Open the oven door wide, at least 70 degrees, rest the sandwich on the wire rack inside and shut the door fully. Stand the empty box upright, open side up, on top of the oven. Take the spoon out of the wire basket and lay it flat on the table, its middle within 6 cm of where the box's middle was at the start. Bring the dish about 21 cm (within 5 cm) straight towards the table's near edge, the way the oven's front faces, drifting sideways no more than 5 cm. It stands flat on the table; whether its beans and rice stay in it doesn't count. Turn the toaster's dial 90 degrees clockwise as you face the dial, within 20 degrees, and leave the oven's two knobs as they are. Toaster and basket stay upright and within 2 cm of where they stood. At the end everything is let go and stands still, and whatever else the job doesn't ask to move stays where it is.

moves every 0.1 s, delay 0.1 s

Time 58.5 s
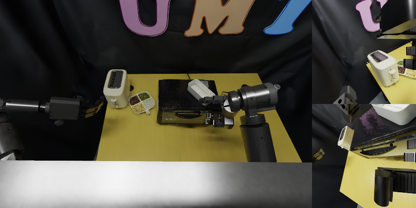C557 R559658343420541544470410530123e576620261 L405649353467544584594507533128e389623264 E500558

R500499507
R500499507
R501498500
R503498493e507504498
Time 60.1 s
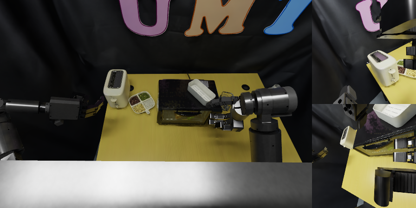C557 R563650336420541544469410529067e577622259 L405649353467544584594507533128e389623264 E500558

R503496496e494500496
Re493499496
hold
hold
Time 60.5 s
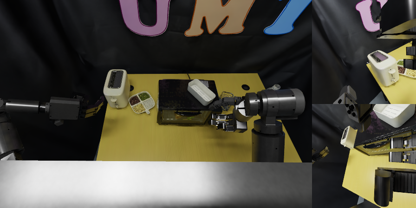C557 R564649334420542544469410530056e577622258 L405649353467544584594507533128e389623264 E500558

hold
R500501501501499500500e501501499
R502502503502495499500e504503496
R505504505504490497500e507504493
R507506508506486496500e511506489
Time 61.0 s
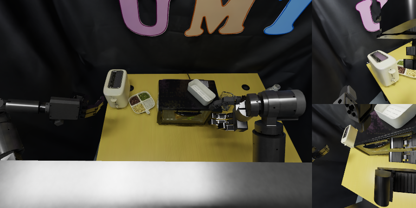C557 R565649335419542540466409526056e578622257 L405649353467544584594507533128e389623264 E500558

R508506509508482495500e515507488
R510504510510479493500e518508485
R512503510511478491500e519507484
R514500511512478490500e519506483
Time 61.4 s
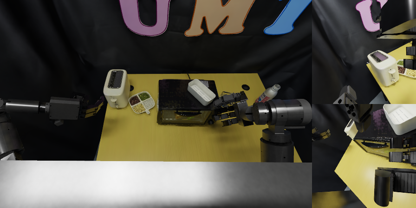C557 R568651339414546521453412502056e584625251 L405649353467544584594507533128e389623264 E500558

R515497510513479489500e520506483
R514494509513480488500e520505483
R514491508513481488500e519503484
R513489507513483488500e518502484
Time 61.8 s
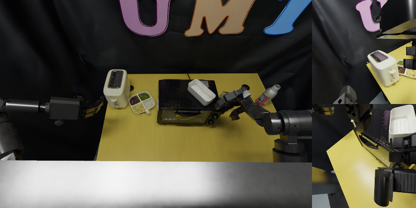C557 R575649343419559504443424469056e592627244 L405649353467544584594507533128e389623264 E500558

R512489506512486489500e516502485
R510489505510489491500e513501488
R507491503508492493500e510501491
R503495501505496496500e506501494
